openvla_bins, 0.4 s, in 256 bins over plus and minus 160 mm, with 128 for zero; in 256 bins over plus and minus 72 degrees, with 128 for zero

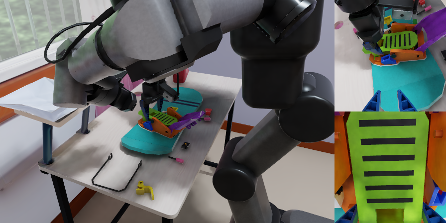R -55 12 1087, 0 87 50, -61 40 -69, 64. L -112 -28 825, 31 13 94, 81 49 -33, 17. Camera 601, 0 -87 -50

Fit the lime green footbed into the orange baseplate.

133 130 125 128 128 128 57 128 128 128 128 128 128 41
